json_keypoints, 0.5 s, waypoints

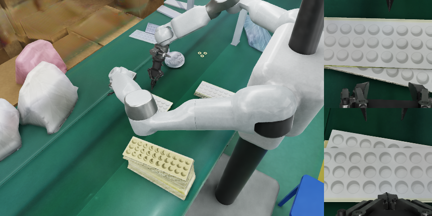R 589 -95 69, -2 41 -91, 100 5 0, 0. L 583 42 72, 2 -38 -92, -100 -6 0, 63. Camera 32 686 1031, 34 -55 -76, -85 -53 0
{"right": {"points": [591.6, -144.1, 179.2, 579.3, -96.0, 69.5, 599.3, -94.9, 69.5]}, "left": {"points": [580.1, 87.7, 182.6, 541.3, 39.1, 72.0, 624.0, 44.0, 71.8]}}

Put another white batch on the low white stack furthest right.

{"right": {"points": [603.5, -156.0, 167.0, 590.9, -109.1, 56.8, 610.9, -108.2, 56.8]}, "left": {"points": [590.8, 74.0, 169.9, 551.8, 25.6, 59.3, 634.2, 30.3, 59.0]}}
